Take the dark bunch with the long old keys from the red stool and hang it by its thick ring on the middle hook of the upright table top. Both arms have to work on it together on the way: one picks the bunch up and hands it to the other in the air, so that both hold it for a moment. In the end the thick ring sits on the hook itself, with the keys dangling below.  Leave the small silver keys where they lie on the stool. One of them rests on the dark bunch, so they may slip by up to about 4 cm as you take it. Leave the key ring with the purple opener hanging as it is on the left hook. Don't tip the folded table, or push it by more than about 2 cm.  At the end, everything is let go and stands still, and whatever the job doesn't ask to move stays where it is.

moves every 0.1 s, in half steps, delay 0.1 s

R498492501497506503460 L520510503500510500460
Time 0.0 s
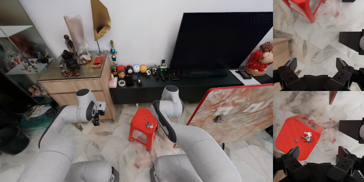C546 R551694360501600502509502400085e559612241 L425694353502600504509504400085e435612232

R495484504493512505460 L539522509500518500460
R490470508488522508460 L574542518497532499460
R487464511485530512460 L591554523497542499464
R487458511484534514460 L609562527497548499473
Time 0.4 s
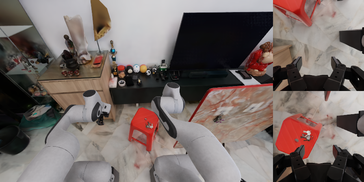C546 R549690361495600495493495400053e559611245 L439701355502600502486502401055e433610238

R487454511482536515465 L614564529499552498482
R483452510483538517475 L617566530497554499492
R483452512481538517484 L615566531497552499500
R485454512482536515494 L617566530497552499500
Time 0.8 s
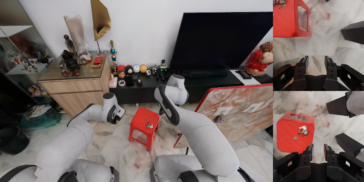C546 R546680363480597486467480408018e558608252 L463715361503600499448501415037e433606255

R485454512482536515500 L617568530497552499500
R483456510484534514500 L615574531497550499500
R486458507484532514500 L612576534497550499500
R490470508487524511500 L609580533497548499500
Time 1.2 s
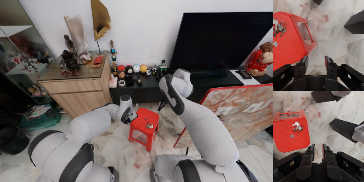C546 R543671365466592482448466422018e558606257 L488731366503600497419500442037e440606278

R492478507490516508500 L607580532497546499500
R495490504495508504500 L605586533498544501500
R498496501 L601590534498542501500
L597590533500538500500
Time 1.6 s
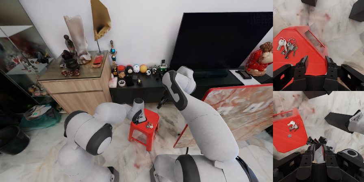C546 R542668366462590481443461427018e558606259 L510749372501600494404499472037e452614301

L592586531499536498500
L577574526498532501500
L568564525498526501500
L549544519498520501500
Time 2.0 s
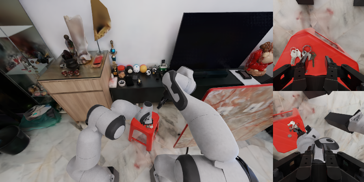C546 R542668366462590481443461428018e558606259 L527765376500600493400500496037e461626316

L534532513500514500500
L513512508500506500500
L503504503
hold
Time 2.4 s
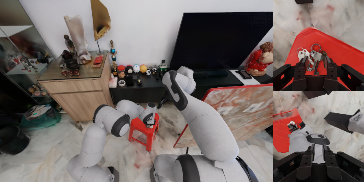C546 R542668366462590481443460428018e558606259 L531769378500600493400500502037e465632321

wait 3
L500504489
L501510480
L503520467
L506526462
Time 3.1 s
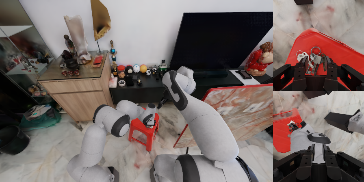C546 R542668366462590481443460428018e558606259 L531771374500600492400500502037e466632320

L503528473
L500528489
L499522503
L499518504
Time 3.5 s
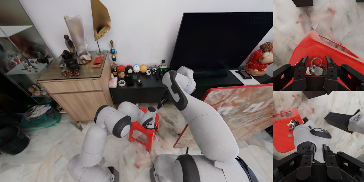C546 R542668366462590481443460428018e558606259 L531777370500600492400500502037e467633321

L503510503
L503510503
L503508501
L501504502
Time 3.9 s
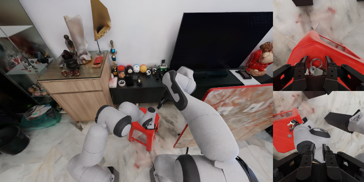C546 R542668366462590481443460428018e558606259 L532778370500600492400500502037e468634321

hold
hold
L501502502500502500463
L501502502500502500463
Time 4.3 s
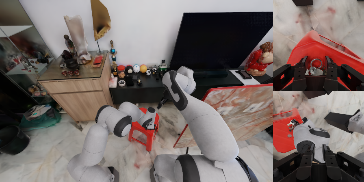C546 R542668366462590481443460428018e558606259 L532778370500600493400500502035e468634321

L499502503500500500465
L494504502501500502474
L494504502501500502475
L494504502501500502475
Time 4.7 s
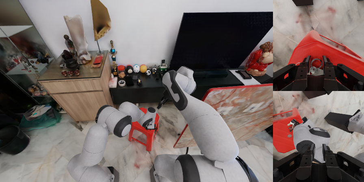C546 R542668366462590481443460428018e558606259 L532778371500600493400500502025e468634321

L487494507
L482486509
L471464515497498499490
L469448513497494497490
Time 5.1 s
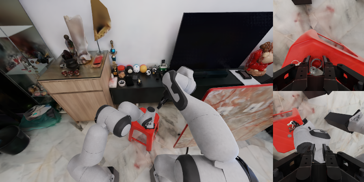C546 R542668366462590481443460428018e558606259 L529776373500600493400500501025e465632320

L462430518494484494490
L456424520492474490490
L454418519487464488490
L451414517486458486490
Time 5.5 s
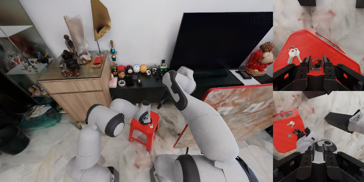C546 R542668366462590481443460428018e557606259 L519760378507599489402505481016e456624316

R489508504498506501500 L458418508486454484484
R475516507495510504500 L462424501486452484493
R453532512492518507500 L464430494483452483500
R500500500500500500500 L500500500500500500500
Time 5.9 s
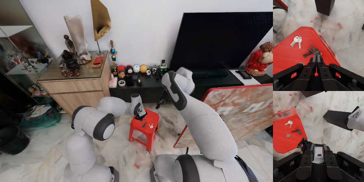C546 R537671367457588480439456434018e557606259 L510744380524596484417511446001e448617309

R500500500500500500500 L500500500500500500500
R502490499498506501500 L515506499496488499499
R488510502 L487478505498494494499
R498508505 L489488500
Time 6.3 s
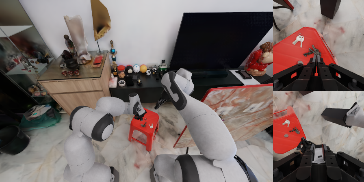C546 R537672367457588480439456434018e557606260 L509743381524596484417511445001e447616308

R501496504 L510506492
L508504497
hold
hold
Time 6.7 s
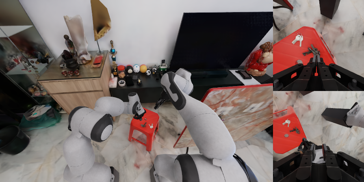C546 R537671367457588481439456434018e557606260 L510744380524596484417511446001e446615307

hold
hold
hold
hold
L498510501505504496535
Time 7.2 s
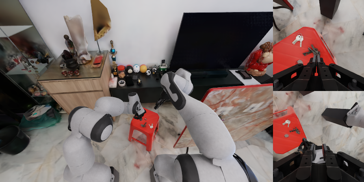C546 R537671367457588480439456434018e557606260 L510744380524596484417511446001e446615307

L496522501511508494535
L491542503519512489534
L491552505522516486525
L489560506527518480516
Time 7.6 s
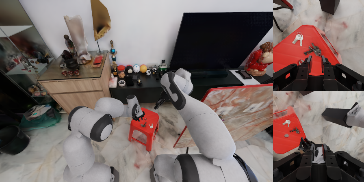C546 R537671367457588480439456434018e557606260 L509751381529595492413523456030e445616310

L489562506529520479507
L491558505529520481500
L493554505526518482500
L496538508519512487500
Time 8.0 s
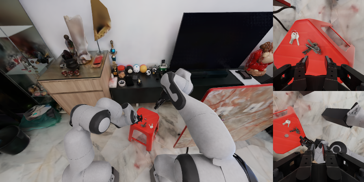C546 R537671367457588480439456434018e557606260 L507762382542591506412542476037e439622318

L493530505514508491500
L500512500507506495500
L506502498
hold
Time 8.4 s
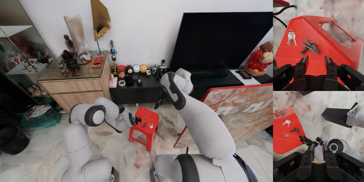C546 R537671367457588481439456434018e557606260 L506766382546588509414547482037e432627325

hold
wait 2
L504504499499488504493
L509506495496478508493
L517510488496470514495
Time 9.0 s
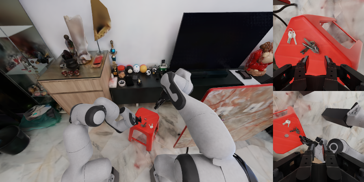C546 R537671367457588481439456434018e557606260 L507767382543589512414545474030e437626324

L518510485495464517500
L515516488495462517500
L515518488495462515500
L508526499497476510500
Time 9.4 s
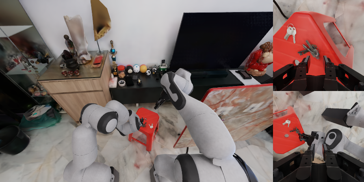C546 R537671367457588481439456434018e557606260 L511770379530594517421534449030e453625319

L508528504498490507500
L501526508
L499520509
L505506502
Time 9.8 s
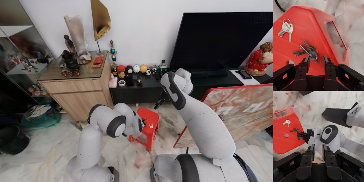C546 R537671367457588481439456434018e557606260 L512774380526595518422531446030e461627318

hold
hold
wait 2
L498502501500500500470
L498502501500500500470
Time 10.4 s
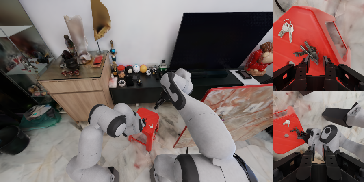C546 R537671367457588481439456434018e557606260 L512774380526595518422531446027e461628319

L498502501500500500473
L499502498500500500482
L499502498500500500491
hold
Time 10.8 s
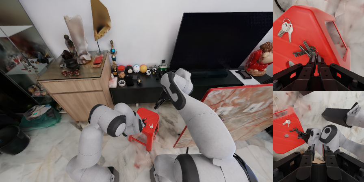C546 R537671367457588481439456434018e557606260 L512775380526595518422531446004e461628319

hold
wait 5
L497492499
L497482499499498498496
L493462498498498494496
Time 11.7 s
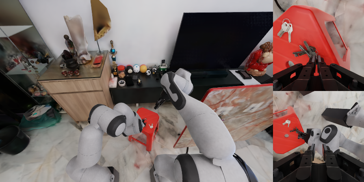C546 R537671367457588481439456434018e557606260 L511774380526595518423532445004e459626318

L493448498497498492496
L487434498497496491496
L489428498496494489496
R490510501500502506500 L483418495493492479496
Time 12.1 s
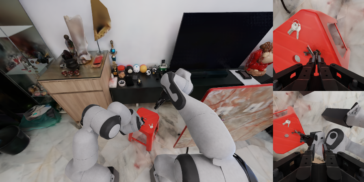C546 R537671367457588480439456434018e557606260 L510761380532593517427536442004e452619311

R480518505500506511500 L475414494490490472496
R463534509499512522500 L464412496487486464496
R452544513499514528500 L468414494486484460496
R443552514499518532500 L472420493485484459496
